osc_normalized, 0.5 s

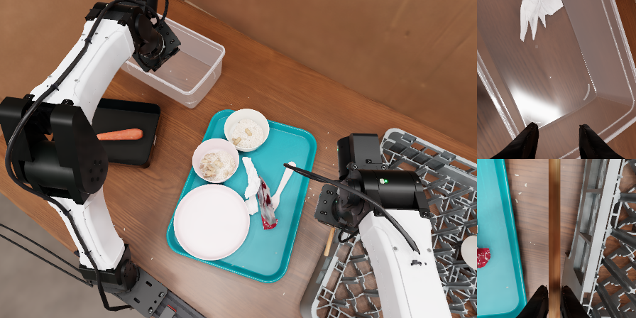R 343 -68 163, 13 -3 -99, 19 -98 5, 7. L 465 460 181, 44 22 -87, 86 -37 34, 25. Camera 133 27 773, 31 21 -93, 55 -84 -1

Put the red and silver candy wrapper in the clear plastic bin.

[-0.136, -0.359, -0.003, -0.013, 0.079, -0.079, 0.94, -0.147, -0.348, -0.019, 0.002, 0.104, -0.133, 0.41]
